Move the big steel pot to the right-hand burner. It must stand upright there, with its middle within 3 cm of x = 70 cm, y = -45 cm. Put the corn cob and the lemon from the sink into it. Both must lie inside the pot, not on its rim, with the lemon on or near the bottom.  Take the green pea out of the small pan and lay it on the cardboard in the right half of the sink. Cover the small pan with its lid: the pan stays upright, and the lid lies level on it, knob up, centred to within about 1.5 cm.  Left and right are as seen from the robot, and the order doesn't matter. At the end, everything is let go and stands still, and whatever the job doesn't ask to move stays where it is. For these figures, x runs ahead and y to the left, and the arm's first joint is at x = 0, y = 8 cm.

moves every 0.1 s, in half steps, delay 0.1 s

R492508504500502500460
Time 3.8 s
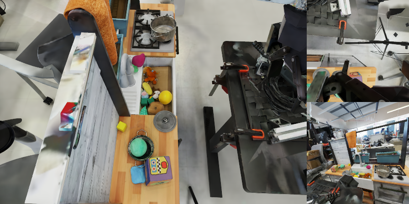C563 R557580295521594475505473404089e656481332

R482514509499506502460
R467536525499514504460
R453554542496522505465
R443578562496530507475
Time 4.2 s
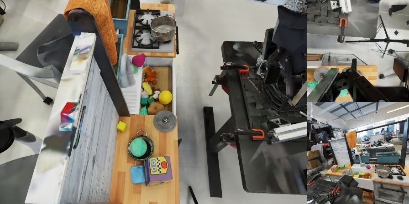C563 R554583297519595474503473404061e654481332

R437592574493536508484
R435602580493540510494
R436604583491540510500
R438604583490540512500
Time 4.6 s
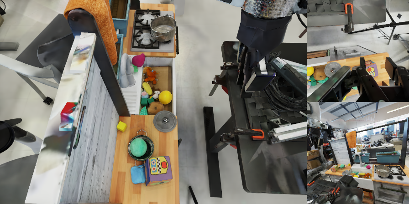C563 R545596308510595470487471405040e647481333

R436604583492540512500
R436604585492538512500
R436604585494538513500
R435604586494538511500
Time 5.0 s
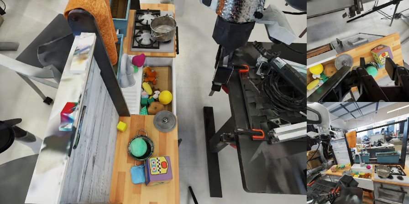C563 R535613323496594465467465412040e634483334

R434606588494538511500
R430604589494538511500
R426604590494538513500
R421606592494538513500
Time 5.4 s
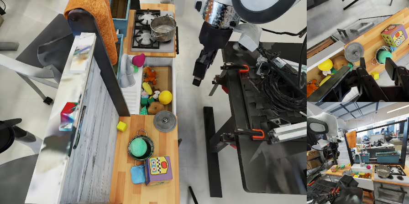C563 R528627334485592464453461421040e622487336

R421608592494538511500
R419610592496538511500
R417610591496538511500
R415612589496538513500
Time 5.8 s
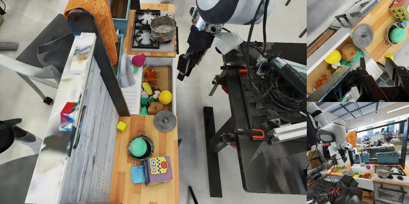C563 R519643349471590466438456435040e605497341

R415612591496538513500
R415612591496538513500
R416614593496538513500
R416614595498538514500
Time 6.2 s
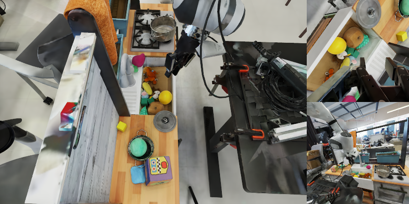C563 R509659362460587470429450450040e593510348

R416614595498540514500
R418614594498540514500
R423612593498540512500
R432600583499536510500
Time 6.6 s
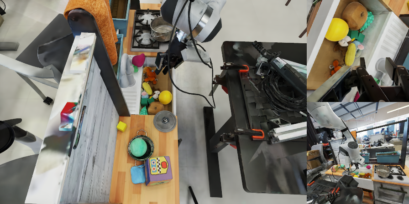C563 R500674375450583476424445467040e584525355

R442588572499530510500
R455566555501524509500
R466548542502518507500
R474530530503512505500
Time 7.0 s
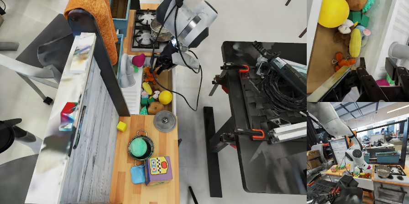C563 R495685383444581481422441478040e580538359

R481518521503508503500
R484508516504506501500
R489504513504504501500
R493502510
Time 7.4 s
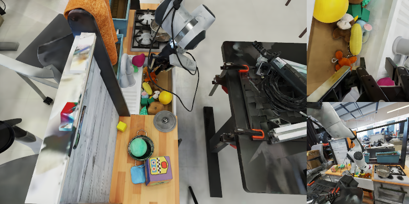C563 R494687385443580483422441480040e579541360

R493502508
R495502509
R496502507
R496502505
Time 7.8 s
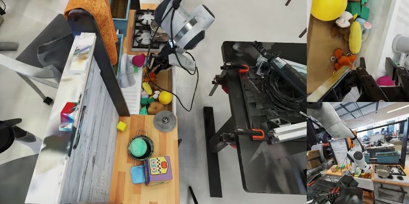C563 R493687385443580484422441480040e579541360

hold
hold
hold
hold
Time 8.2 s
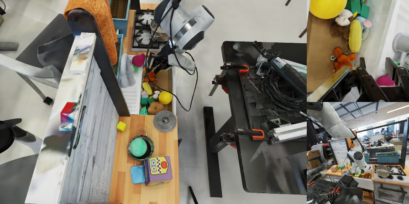C563 R493688386443580485422441480040e579542361

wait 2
R492510498
R482522497
R473550492500496500500
R469576486
R472590483
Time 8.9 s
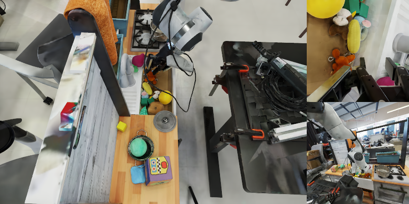C563 R490690386442580484423440480040e578546361

R475596480501494498500
R477592478
R477586480
R480568483
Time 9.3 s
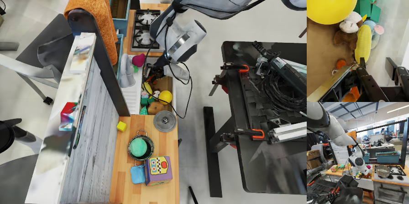C563 R488704382442580483423440479040e576558360

R483554486
R488538492
R491524495
R492514498
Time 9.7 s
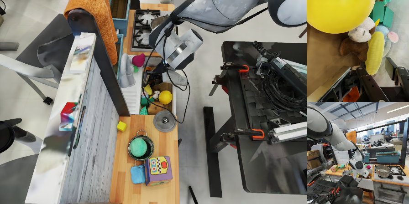C563 R487711380442580482423440478040e576566359

R494508498
R495506496
R497506497
R497506495
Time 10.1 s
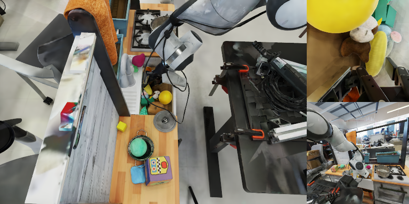C563 R487712381442580483423440478040e576567359

R497508495
R499508496
R499508496
R499506496501500498460
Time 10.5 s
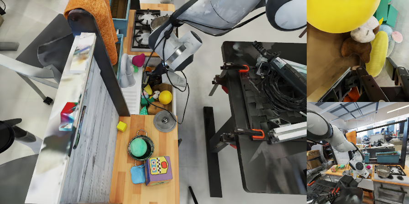C563 R487713381442580483423440478040e576568359

R497504495503500499460
R497504495503500499462
R499504496503500499471
R499502496501500498473
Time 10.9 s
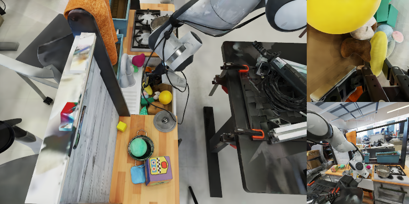C563 R486713381442580483423440479027e576568358

R501502498501498498473
R500502500501500498473
hold
hold
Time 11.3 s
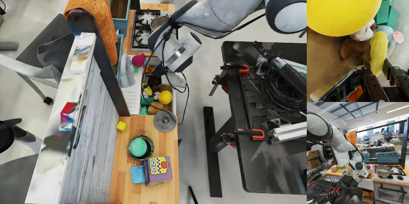C563 R486713380443580484423440477027e575569357

hold
hold
R510488501
R517474499
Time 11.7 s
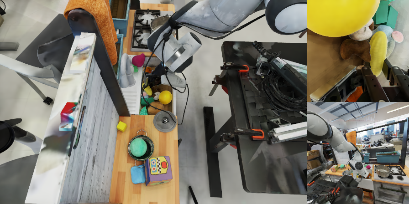C563 R486713380443580484423440478027e575568357

R523460499504494493490
R527444500506486487490
R533432496511478478490
R537426489513474473490
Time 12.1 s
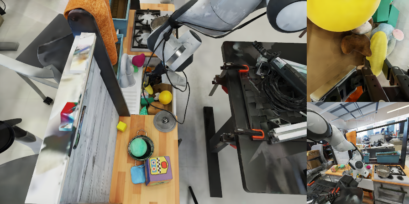C563 R487711381445582484422443474027e575566356

R562414482513474471490
R588406475513476473490
R603388478510480476490
R612372483504484480490
